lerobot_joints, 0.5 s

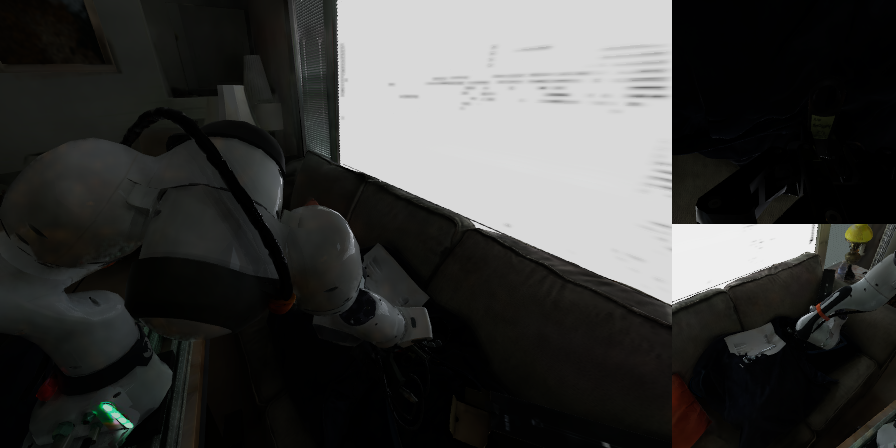R joints -44 63 36 -122 9 208 -60, 639 -57 344, 60 15 -79, -28 96 -3, 18. Camera 282 -447 969, 29 84 -46, 94 -34 -2
{"j1.pos": -44.0, "j2.pos": 63.0, "j3.pos": 35.9, "j4.pos": -122.1, "j5.pos": 8.8, "j6.pos": 207.7, "j7.pos": -59.9, "grip.pos": 20}

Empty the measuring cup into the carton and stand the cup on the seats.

{"j1.pos": -46.2, "j2.pos": 55.4, "j3.pos": 37.7, "j4.pos": -127.8, "j5.pos": 9.2, "j6.pos": 205.3, "j7.pos": -57.1, "grip.pos": 0}
